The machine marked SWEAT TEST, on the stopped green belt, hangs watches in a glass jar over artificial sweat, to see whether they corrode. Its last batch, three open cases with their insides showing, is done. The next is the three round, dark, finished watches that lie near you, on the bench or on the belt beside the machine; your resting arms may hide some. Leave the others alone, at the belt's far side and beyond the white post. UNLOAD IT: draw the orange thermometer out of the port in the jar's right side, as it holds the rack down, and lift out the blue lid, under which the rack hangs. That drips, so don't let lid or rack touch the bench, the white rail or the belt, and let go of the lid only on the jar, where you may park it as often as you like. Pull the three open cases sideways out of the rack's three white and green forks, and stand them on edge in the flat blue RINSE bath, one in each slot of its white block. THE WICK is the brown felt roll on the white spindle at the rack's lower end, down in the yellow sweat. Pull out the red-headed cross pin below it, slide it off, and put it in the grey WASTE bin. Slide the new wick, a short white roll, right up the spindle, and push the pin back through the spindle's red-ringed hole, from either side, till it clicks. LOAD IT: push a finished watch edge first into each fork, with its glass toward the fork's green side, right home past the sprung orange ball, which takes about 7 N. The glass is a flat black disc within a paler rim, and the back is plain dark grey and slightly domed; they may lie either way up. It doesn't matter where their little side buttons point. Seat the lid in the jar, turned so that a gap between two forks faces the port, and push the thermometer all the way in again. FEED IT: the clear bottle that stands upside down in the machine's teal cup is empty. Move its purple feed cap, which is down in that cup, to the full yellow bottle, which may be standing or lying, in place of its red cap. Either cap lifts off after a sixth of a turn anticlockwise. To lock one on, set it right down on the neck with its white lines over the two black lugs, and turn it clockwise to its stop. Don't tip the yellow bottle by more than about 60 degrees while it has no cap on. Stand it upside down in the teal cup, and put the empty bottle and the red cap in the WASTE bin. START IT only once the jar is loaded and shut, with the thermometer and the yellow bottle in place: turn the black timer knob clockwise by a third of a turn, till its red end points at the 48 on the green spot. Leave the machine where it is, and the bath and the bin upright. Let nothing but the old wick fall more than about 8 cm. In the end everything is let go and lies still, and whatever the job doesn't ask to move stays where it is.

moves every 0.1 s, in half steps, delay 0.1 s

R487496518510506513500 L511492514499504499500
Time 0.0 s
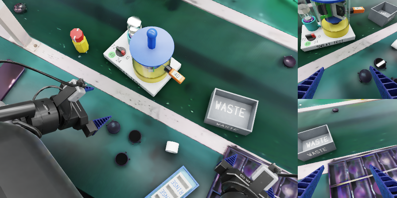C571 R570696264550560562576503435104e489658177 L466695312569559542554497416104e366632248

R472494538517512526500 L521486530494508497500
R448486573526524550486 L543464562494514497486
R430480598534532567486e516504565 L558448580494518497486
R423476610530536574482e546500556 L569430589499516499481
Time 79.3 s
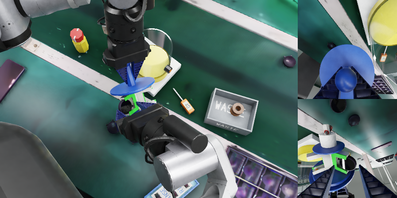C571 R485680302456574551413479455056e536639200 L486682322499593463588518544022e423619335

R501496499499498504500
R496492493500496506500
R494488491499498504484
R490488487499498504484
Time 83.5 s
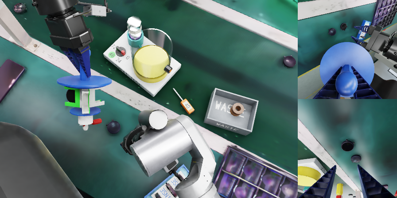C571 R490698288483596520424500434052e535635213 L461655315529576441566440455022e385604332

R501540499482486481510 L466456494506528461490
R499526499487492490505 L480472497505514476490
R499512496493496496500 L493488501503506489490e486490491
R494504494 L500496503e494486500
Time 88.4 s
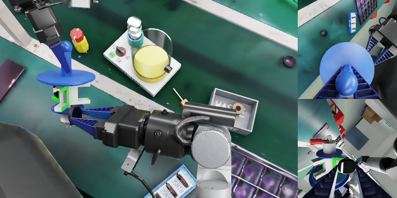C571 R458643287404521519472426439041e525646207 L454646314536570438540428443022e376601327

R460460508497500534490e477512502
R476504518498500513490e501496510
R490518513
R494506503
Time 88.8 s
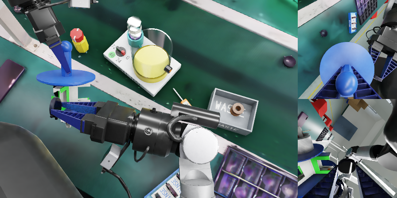C571 R451636289402501519487421441041e520649208 L454646314536570438540428443022e376601327

hold
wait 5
R493510510
R486520520500504500490
R491524520
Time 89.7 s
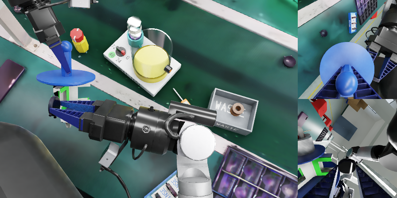C571 R450638290402501519487421440041e520649209 L454646314536570438540428443022e376601327

R500524517e514490509
R503522514e521484513
R504524513
R503516509
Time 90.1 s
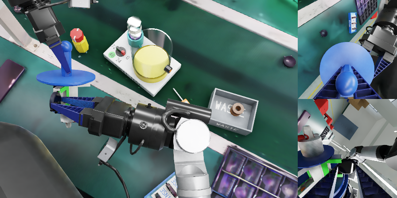C571 R449642294402501521487421440041e520647211 L454646314536570438540428443022e376601327

R503510506
R501504501e513492504
Re513492502
hold
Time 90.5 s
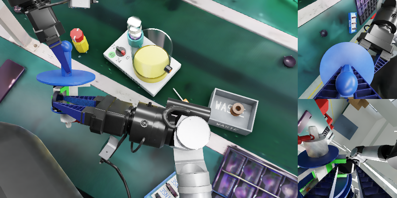C571 R449643295402501521487421441041e521647212 L454646314536570438540428443022e376601327

hold
hold
R500502500500500500514
R500500500500500500505
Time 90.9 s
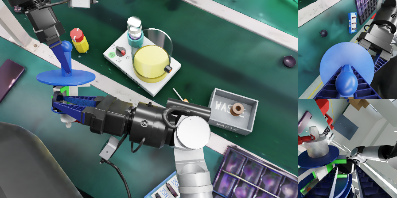C571 R449643295402501520487421441042e522646212 L454646314536570438540428443022e376601327

hold
hold
hold
hold
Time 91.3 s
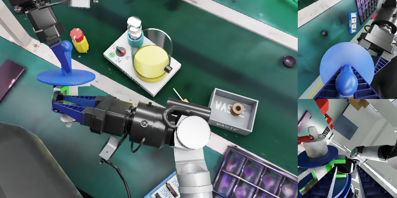C571 R449643295402501520487421441045e522646211 L454647314536570438540428443022e376601327

hold
R503502500499508490500
R506500500499514482500
R509496497501526466500
R510494496499532456500
R505476482502522468480
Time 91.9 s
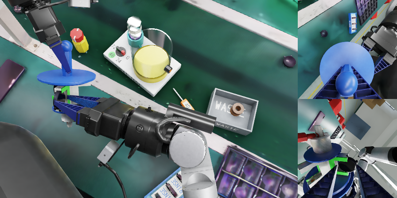C571 R452644296408519535464423447045e529644205 L454646314537570438540428443022e376601327

R493462470503508483480e544466480
R488462470502504490470
R489464472502504490480
R473480484501502496490
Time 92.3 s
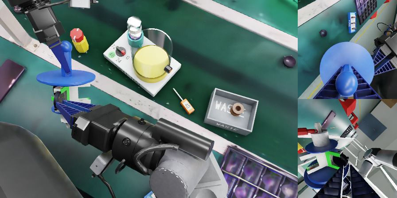C571 R452638292416532543449429451011e538638200 L454646313536569438539428443022e376601327

R459496498
R470510507
R488516511
R501524518
